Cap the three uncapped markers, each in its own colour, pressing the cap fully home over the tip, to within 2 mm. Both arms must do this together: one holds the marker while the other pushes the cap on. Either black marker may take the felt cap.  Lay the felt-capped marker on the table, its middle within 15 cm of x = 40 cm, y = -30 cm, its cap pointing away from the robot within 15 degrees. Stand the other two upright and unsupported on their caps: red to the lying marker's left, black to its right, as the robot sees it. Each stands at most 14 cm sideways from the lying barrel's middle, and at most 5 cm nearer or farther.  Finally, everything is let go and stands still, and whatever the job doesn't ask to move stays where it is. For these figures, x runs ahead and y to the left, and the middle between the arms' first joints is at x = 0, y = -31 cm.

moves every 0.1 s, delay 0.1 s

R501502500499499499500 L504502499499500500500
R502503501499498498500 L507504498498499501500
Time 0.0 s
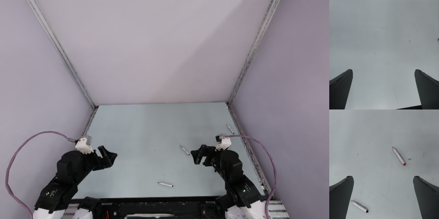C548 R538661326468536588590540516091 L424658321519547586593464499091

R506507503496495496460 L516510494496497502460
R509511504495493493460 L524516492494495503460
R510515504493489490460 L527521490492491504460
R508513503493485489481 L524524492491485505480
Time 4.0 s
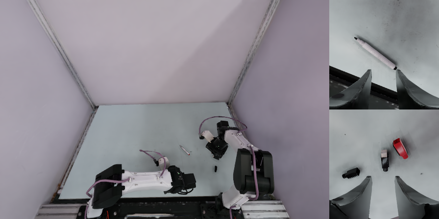C548 R572703338487599511564500577035 L497704299479587544590499544034

R499500502499496499500 L495496498
R498498502500497500500 L498496499
R498497502500497500500 L500497501
R498497502500497500500 L501498501
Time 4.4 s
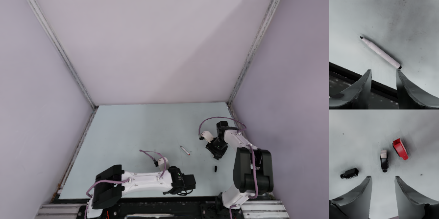C548 R572704338487599509563501578035 L495703298477587543590502544034

R498497502500497500500
R498497502
R499497502
R499497501
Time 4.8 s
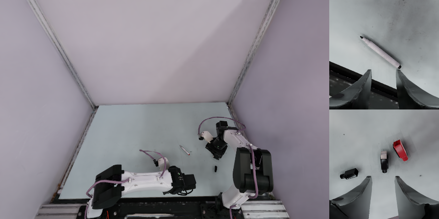C548 R572704339487599510561500579035 L495703299477587543590502544034

hold
R499499498
R500500497
hold
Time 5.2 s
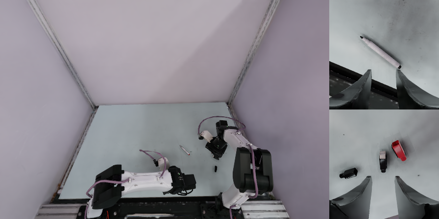C548 R572703339487599510561500579035 L495703299477587543590502544034

hold
hold
hold
R500501501500500501487
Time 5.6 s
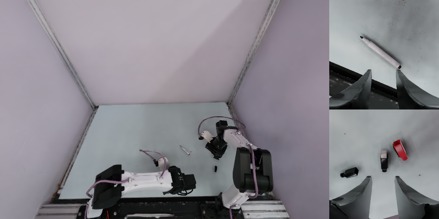C548 R572703339487599509561501579035 L495703299477587543590502544034

R499503501500500501487
R498506501500499501491
R497508502
R497508502501498500500
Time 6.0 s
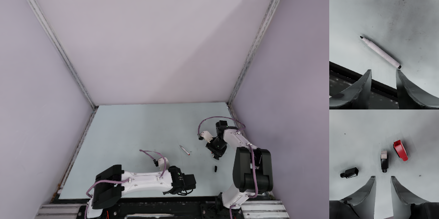C548 R572704339487599508561501580023 L495703299477587543590502544034

R497510503
R496511503501497500500
R496512502
R496513500
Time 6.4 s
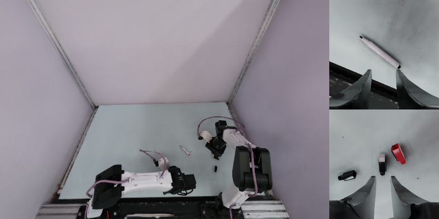C548 R571705340487599509559500581023 L495703299477587543590502544034

R497512499
R497509498
R498509496
R498508495
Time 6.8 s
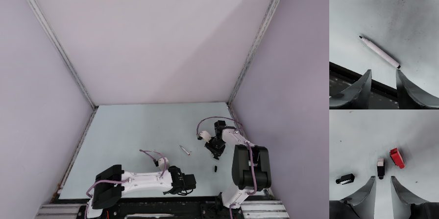C548 R571706341487599509559500581023 L495703299477587543590502544034

R498508495
R498508495
R498506496
R498504499
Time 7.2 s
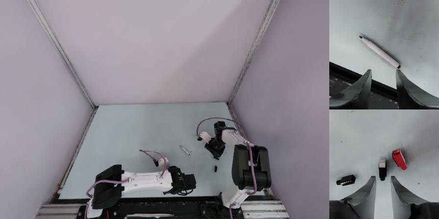C548 R571707340487599509558501581023 L495703299477587544590502544034

hold
hold
hold
hold
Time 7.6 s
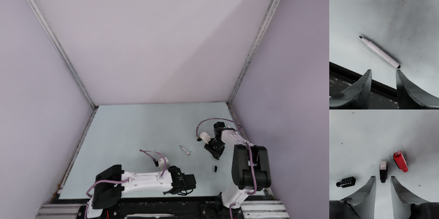C548 R570708340487599509558500581023 L495703299477587544590502544034

hold
L499502501500500500526
R500501499 L499504502500501500526
R500503499 L498509505500501500519
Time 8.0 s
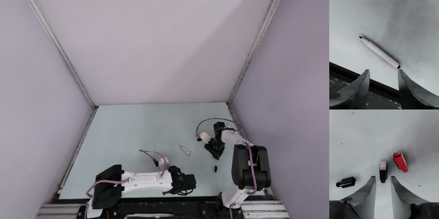C548 R570708340487599509558500581023 L496703299477587544590501544049

R500504499 L496514508500502501500
R500508499 L493518509500502502500
R500510500 L492521509500503502500
R500511501 L493521509
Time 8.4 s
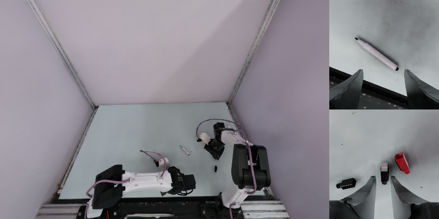C548 R570710339487599508558501581023 L496706300479587545590500543060

R500511502 L494521507
R500507503 L496517505
R500504503 L496515504
R500502503 L495511504
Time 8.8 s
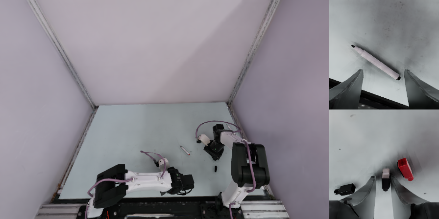C548 R570712339487599507558502581023 L496710301480587545591500542060

R500502503 L494509503
R500502503 L493507503
R500502503 L493506503499500503500
R500502503 L492506503499500503500
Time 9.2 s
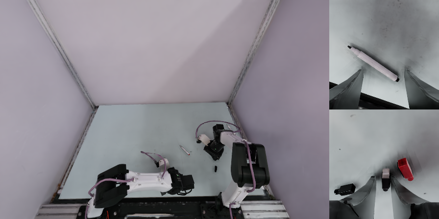C548 R570712339487599507558502581023 L496711301481587545591499542060

R500502503 L492506503499500503500
R500502503502500501478 L493504503
R500502503502500501478 L493504502
R500502501501500501485 L493504502
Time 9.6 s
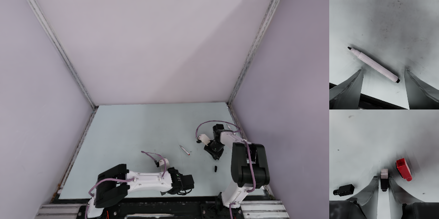C548 R570712339487599508558501581013 L496712301480587545591500541060

R500502500501500501490 L494504501
R500502500500500501490 L494504501
R500502501501500501490 L495504500
R499502500 L495504500
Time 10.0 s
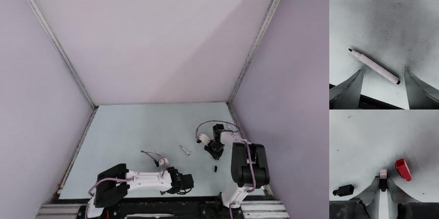C548 R570712339487599508558501581011 L496712301480587545591500541060

L495504500
L495504500499500502460
L496504500499500502460
L496504499499500502460
L497504496498500502477
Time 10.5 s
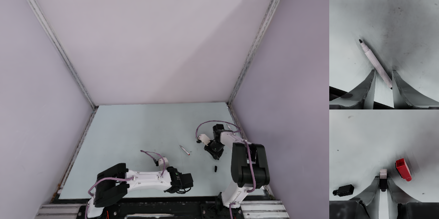C548 R570712339487599508558500581011 L495712303480586546591499541020

L497504495498500502482
L496504494498500502493
L496504494498500502493
L496504494498500502493
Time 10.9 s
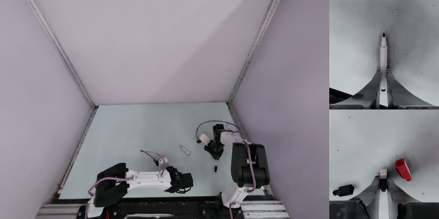C548 R570712339487599508558500581011 L495712303480586546591499541007

R500500500 L496504494498500502493
R500497501 L496504494498500502493
R500491500 L496504494498500502493
R500484500 L496504494498500502493
R499473500 L496504494498500502493
R498463500 L496504494498500502493
R493458502502502504490 L496501494498500502493
R488458504504504506490 L496499494498500502493
R477462500504507511490 L496492494498500502493
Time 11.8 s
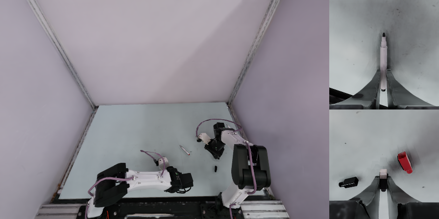C548 R570707339486599508558502581011 L495712303480586546591499541007

R467465496504510514490 L496486494498500502493
R458464496505513518490 L496477494498500502493
R454462496506515521490 L498468495
R462469495504514518490 L506466497
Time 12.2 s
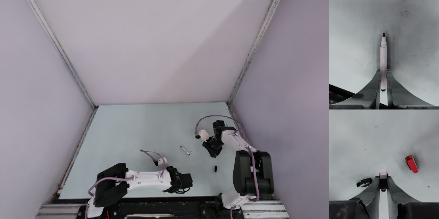C548 R560699339473595514563506577011 L491711302474585545591506541007

R461472492502514519490 L517465499502501493493
R459474491502515520490 L523466500504502491493
R464477493502513518490 L523469500505502490493
R461472496504514519490 L532469501509503488493
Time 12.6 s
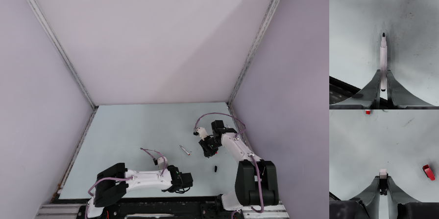C548 R551695336462590518569515571011 L491708302473585545591507541007

R459469500505515520490 L537471503514505486493
R464473500505513518490 L538471503514505486493
R461471500505513519490 L547473504518506483493
R460470501506514521490 L555472507522506480493
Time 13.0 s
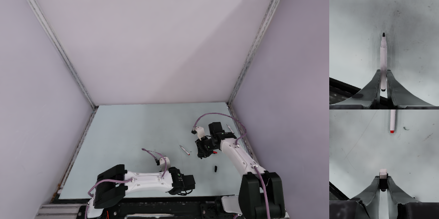C548 R541690334451583525573524564011 L495706302477583551593502538007

R467474502505512517490 L551474508520505481493
R469474502505512517490 L556474507522506480493
R472473505505512516490 L559473508523506479493
R478481499504510514490 L566470509527507477493
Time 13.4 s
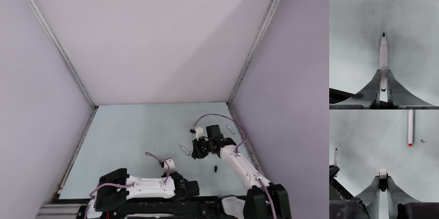C548 R532685332443575533575533557011 L503705304486576564595491531007

R484485494504508512490 L569468508528508475493
R491487496504506509490 L559468506523507478493
R495490497504504506490 L555466506521506479493
R497491498504502504490 L549466505519505481493
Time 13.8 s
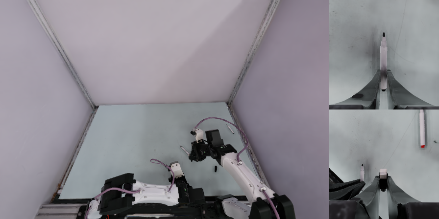C548 R528685329439570537576539552011 L515705306499562578595475521007

R498493497504501503490 L547468504518505482493
R499493497504501503490 L542469501516505484493
R498491500504501503490 L539469499514505485493
R498489503504501503490 L534470499513504486493
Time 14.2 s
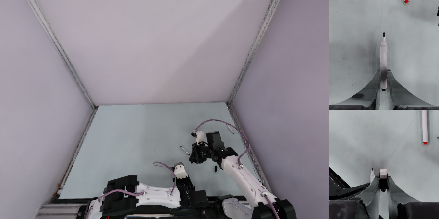C548 R528686327439570537576539552011 L522704308507552585593467513007

R498489505504501503490 L531472498512503487493
R498489505504501503490 L528474497511503488493
R498489505504501502490 L525476496510503489493
R498489504504501502490 L524476496509503489493
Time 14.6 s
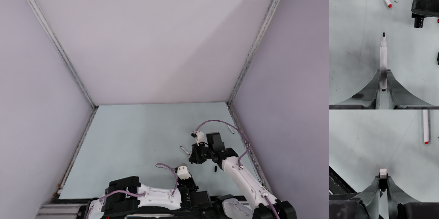C548 R528686327438569537576540552011 L527702309512545589592462507007

R499490504503501502490 L524476496509502489493
R499492504503501502490 L522476495507502489493
R499495503 L519477494506501490493
R499497502 L516477494505501491493
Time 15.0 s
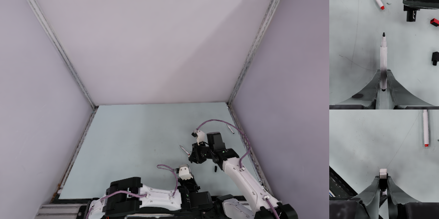C548 R528684327437567539575540552011 L529702310514541590591460504007

R500497502 L515477494504501491493
R501498501 L514478493504501491493
L514478493504501491493
L512480494503501492493
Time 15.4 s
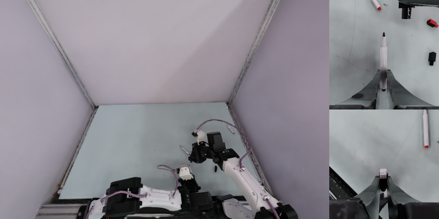C548 R527684327437567540575540552011 L531701310515539591591458503007

L509482496502500494493
L506485500501500495493
L504487502500499496493
L504488501500500497493
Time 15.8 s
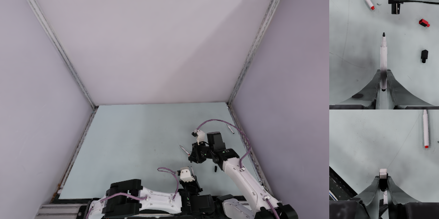C548 R527684327437567540575540552011 L532699308517536592589455501007

L503489501
L503490501
L502491501
L501493501
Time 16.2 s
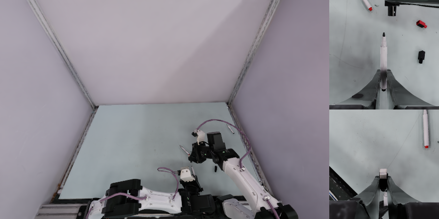C548 R527683327437566540575540552011 L533697308518535592588453501007

L500497501
hold
L499503500
L499504499
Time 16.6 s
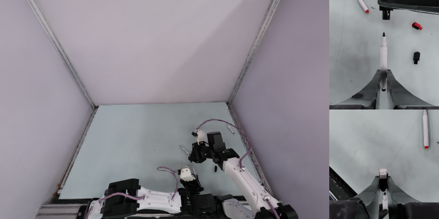C548 R527683328437566540575540553011 L534696308519535592588452500007

L499504499
L499503499
L499503500
L499504500
L499503500
L499503500
R500503499 L500503499
R500506499 L500503499
R500508499 L500503499
R500509498 L499503500
R501510497 L499503500
R501511495 L500503500
R502512493 L500503500
R502512493 L500503500
R501512494 L500503499
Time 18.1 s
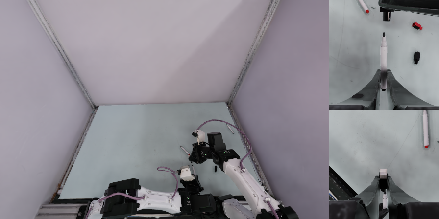C548 R528683327437566541575540553011 L534696308519535592588452500007

R501512496 L500503499
R501512496 L500503499
R500512496 L500502500
R500511496 L500502500
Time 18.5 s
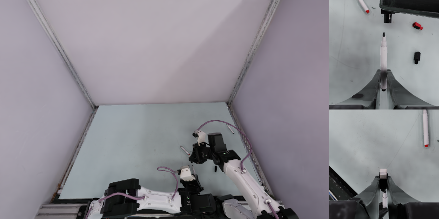C548 R528683327437566541575540552011 L533696308519535592588453500007

R500510497 L500502500
R500505499 L500502500
hold
hold
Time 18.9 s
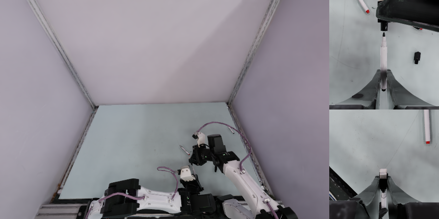C548 R528686326437566540575540552011 L533696308519535592588453500007

L500502500
L500502499
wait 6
R500501499498500499490
hold
R500501499497500499490
R501501498497501499490
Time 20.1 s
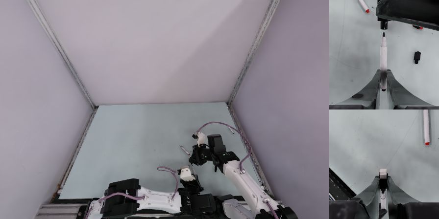C548 R528686326437566540575540552011 L534696308519535592588453500007

R501501497497501499490
R501499498
R501499498
R501499499
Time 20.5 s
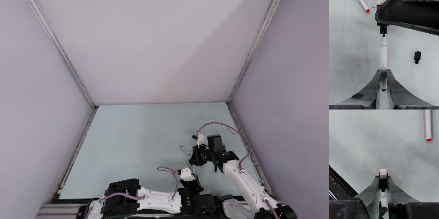C548 R528687325437568538575541551011 L533696308519535592588453500007

R501499499
hold
hold
hold
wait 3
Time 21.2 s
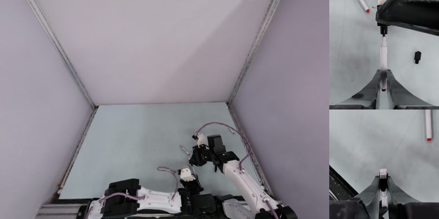C548 R528687325437568539576541551011 L533696308519535592588453500007

hold
hold
hold
hold
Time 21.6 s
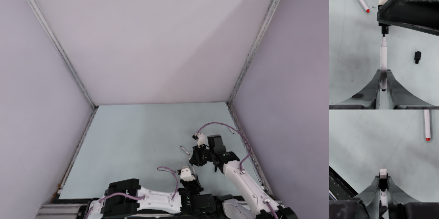C548 R528687325438568539576540551011 L533696308519535592588453500007

hold
R500501499
R500502498
R500503496
R501505494
R501506493 L499499502500499500493
R502507492499500500490 L498498503501499500493
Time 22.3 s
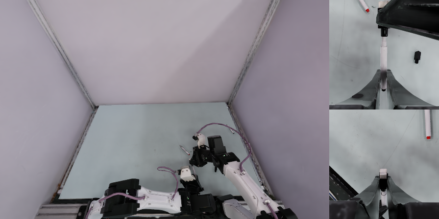C548 R529688324438568539576540551011 L534696308519536591588453500007

R502508491497500500490 L498496505502498499493
R502508490496500499490 L497494507503497499493
R502509488495500499490 L497492509503497499493
R503511485494500499490 L496490510504496499493
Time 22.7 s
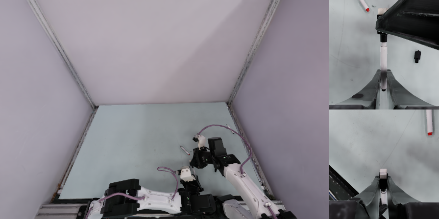C548 R529689322438568539576540551011 L534696308519536591588453500007

R503512484493500499490 L496490511504496499493
R503513484492499499490 L495489511505495499493
R503513485492499499490 L495489512505495499493
R503512485492499499490 L495489512504495499493
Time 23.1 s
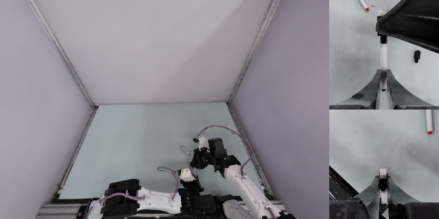C548 R529689322438568540576540551011 L534696308519536591588452500007

R502512485492499499490 L495489512505496499493
R501510487493499499490 L496489511505496499493
R501509489494499499490 L496490510504496499493
R502508490495499500490 L497492508503497500493
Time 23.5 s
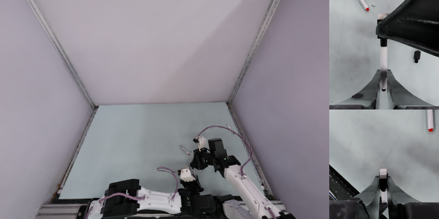C548 R529689321439569539577540550011 L534696308519536591588452500007

R501506493496499500490 L498494506502498500493
R501504495497499500490 L499496504
R500503496499499500490 L499498502501499500493
R500501498500499501490 L500499501501500501493
R499500500 L500500500
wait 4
R500500500501499501524
R500500500501499501524
R499500500501499501522
hold
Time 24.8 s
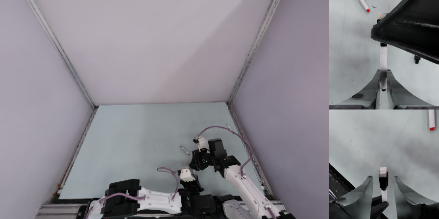C548 R529690320438569538576541550034 L533697308518535592588453501007

R500498502 L501499499
R500498503 L501498498
R500498503 L501499498
R501498502 L501499498
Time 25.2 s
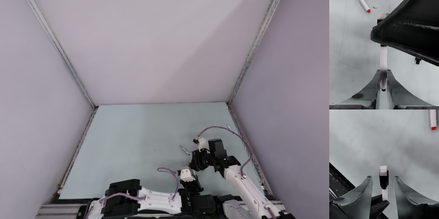C548 R529690320438569537576541551034 L533697308518535592588453500007

R501497502 L502498499
R506492498 L502498499
R511487495 L502498499
R518482492 L499499501497501500493
